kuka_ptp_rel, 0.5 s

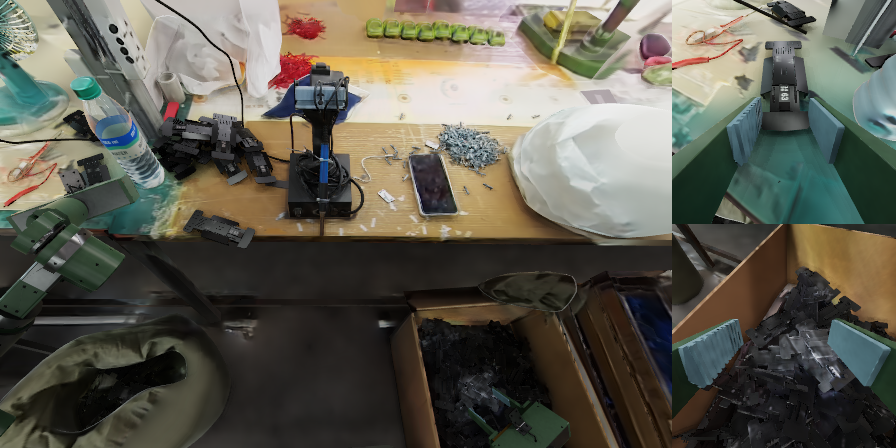R joints 63 -45 -99 -92 90 20 -61, 262 -445 383, 62 36 -69, 48 -88 -3, 80. L joints -130 -74 137 -107 8 106 -64, 655 379 759, 68 35 -64, 45 -89 -1, 43. Camera 262 -39 1267, 52 -6 -85, -6 -100 4

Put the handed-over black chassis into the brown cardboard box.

R: PTP_REL {A1 8.31, A2 7.54, A3 1.34, A4 -11.67, A5 -3.03, A6 16.17, A7 8.22}
R: GRIP(80.4)
L: PTP_REL {A1 -2.38, A2 0.41, A3 -0.19, A4 -14.75, A5 -5.10, A6 12.48, A7 5.01}
L: GRIP(14.8)
